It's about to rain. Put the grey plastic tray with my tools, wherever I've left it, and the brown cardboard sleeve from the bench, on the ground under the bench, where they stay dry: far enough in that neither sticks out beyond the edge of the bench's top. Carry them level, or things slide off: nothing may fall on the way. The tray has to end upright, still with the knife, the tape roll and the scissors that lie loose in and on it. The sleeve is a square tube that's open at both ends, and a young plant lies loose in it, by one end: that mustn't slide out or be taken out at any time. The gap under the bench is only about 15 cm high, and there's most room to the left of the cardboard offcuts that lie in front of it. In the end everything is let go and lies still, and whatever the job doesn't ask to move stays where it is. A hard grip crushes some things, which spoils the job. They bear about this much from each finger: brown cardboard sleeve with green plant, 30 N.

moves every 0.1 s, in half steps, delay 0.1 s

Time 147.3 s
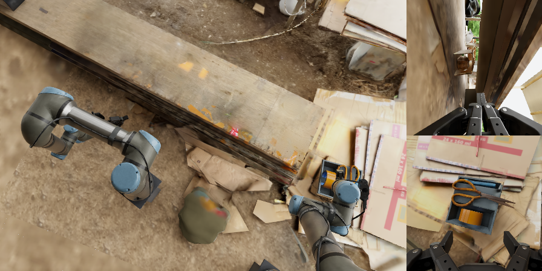C572 R655810288539591517492521403088 L382861398591493541493400497001

R496610455506534501500
R495586458506528501500
R496562467506520501500
R497538481503512501500
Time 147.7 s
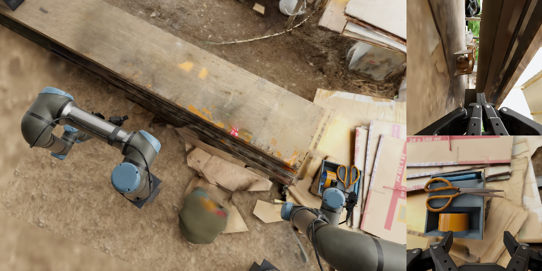C572 R654829281541591512472525407088 L382861398591493541493400497001

R499516491
R501504497
hold
hold
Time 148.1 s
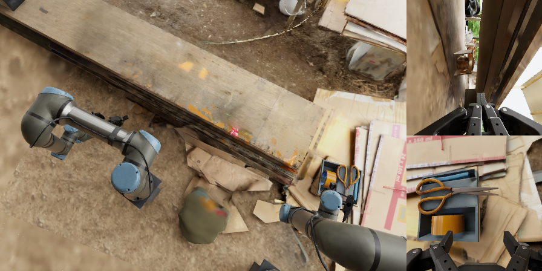C572 R654833279541590511468525409088 L382861398591493541493400497001

hold
R503510501500500500460
R507518500500500500460
R511526503500500500460
R512528504502500499463
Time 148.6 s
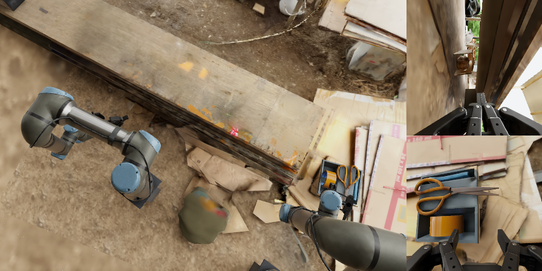C572 R655835279541590511468525409063 L382861398591493541493400497001

R512530504502502499478
R511528503502502499488
R511526503
R512528504
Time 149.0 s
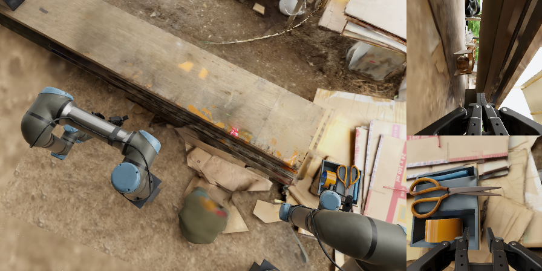C572 R657840280542590511468526409034 L382861398591493541493400497001

R514528503
R512528504
R511526503
R511526503
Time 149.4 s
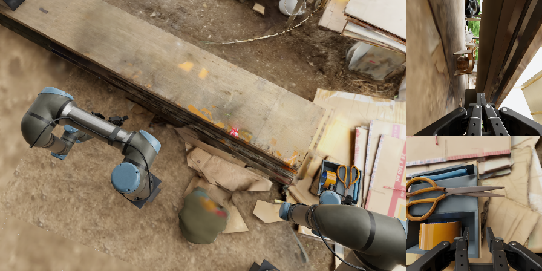C572 R659845280542590511468526409034 L382861398591493541493400497001

R511526503
R512526504
R512526504
R512526504
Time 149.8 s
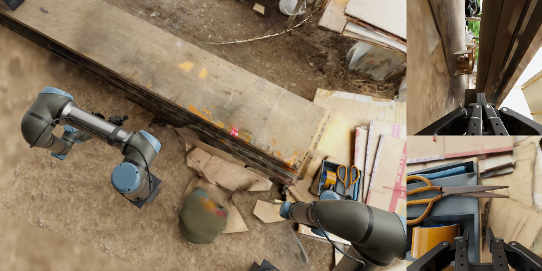C572 R661849281542590511468526409034 L382861398591493541493400497001

R511526503
R511526503
R511526503
R512526504
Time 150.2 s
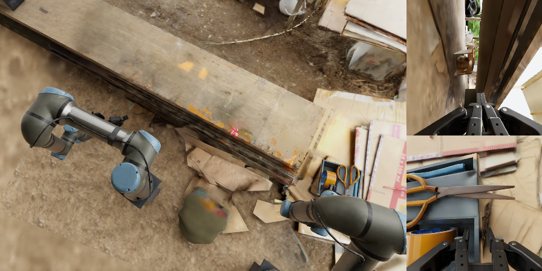C572 R664854281542590511468526409034 L382861398591493541493400497001

R512524504
R511524503
R506516501500500500467
R503508501500500500467
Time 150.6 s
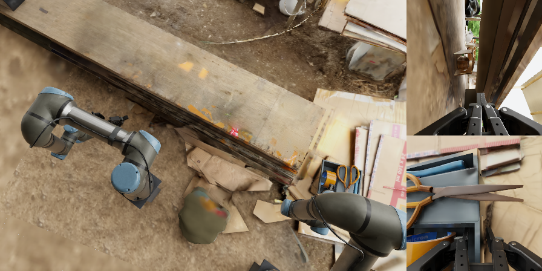C572 R666858282542590511468526409033 L382861398591493541493400497001

R500500500500500500468
R500500500500500500484
R500500500500500500487
R500500500500500500487
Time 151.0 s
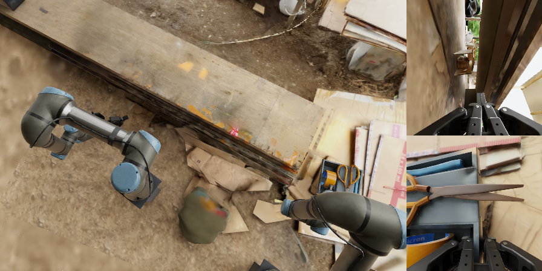C572 R666858282542590511468526409014 L382861398591493541493400497001

R500500500500500500487
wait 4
R500490500
R500480500
R501470502
R501468502
R501466502498500501490
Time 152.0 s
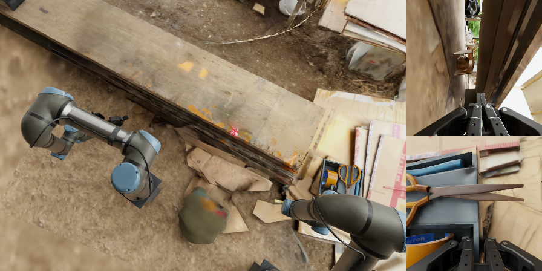C572 R666855282542590511468526409014 L382861398591493541493400497001

R501466502497500502490
R501466502498500504490
R502468503498500504490
R502480503
